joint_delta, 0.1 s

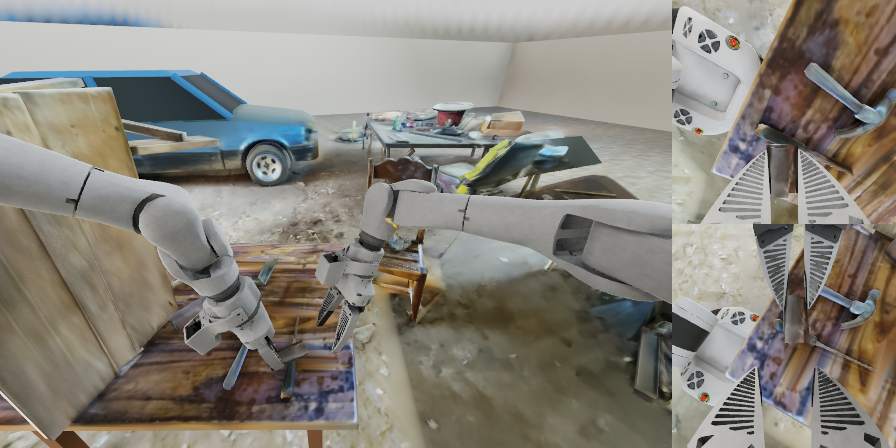R joints 28 -31 -90 -87 20 -23 72, 469 39 128, -21 36 -91, 88 47 -2, 71. L joints -74 53 145 -124 86 -42 -2, 424 160 108, 14 -22 -97, 86 50 1, 35. Base. Camera 48 25 667, 87 0 -50, 0 -100 0

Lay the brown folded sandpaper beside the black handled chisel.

R487547512550520532491500 L500500500500500500500465 B500500500
